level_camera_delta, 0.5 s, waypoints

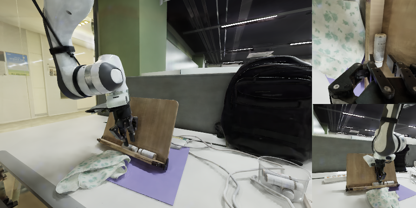R -111 228 515, 18 98 9, 56 -18 81, 34. Camera 303, 0 13 99, 100 -2 0

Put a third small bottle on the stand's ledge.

R638450398497497505494
